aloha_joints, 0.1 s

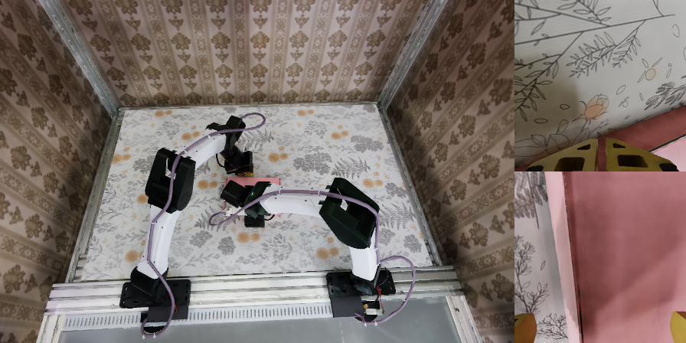R joints 59 113 73 -40 22 -30, 257 0 37, 41 -4 -91, 91 -5 41, 75. L joints -27 133 105 -53 25 -26, 394 21 34, -7 -44 -90, -4 -90 44, 0. Camera -146 25 935, 52 -3 -86, -5 -100 1
[-0.479, 2.314, 1.832, -0.917, 0.433, -0.463, 0.00, 1.034, 1.965, 1.283, -0.697, 0.385, -0.529, 0.81]

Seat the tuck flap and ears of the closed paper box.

[-0.486, 2.324, 1.813, -0.860, 0.436, -0.461, 0.00, 1.029, 1.970, 1.270, -0.665, 0.379, -0.535, 0.82]
